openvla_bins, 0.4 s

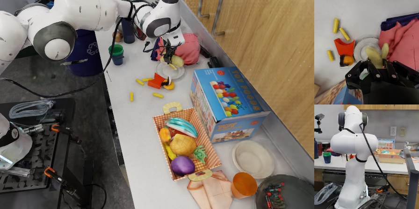R 72 -234 1103, 7 50 86, 38 -81 44, 42. Camera 800, 0 -62 -78

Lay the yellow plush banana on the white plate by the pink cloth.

127 146 146 128 128 128 9
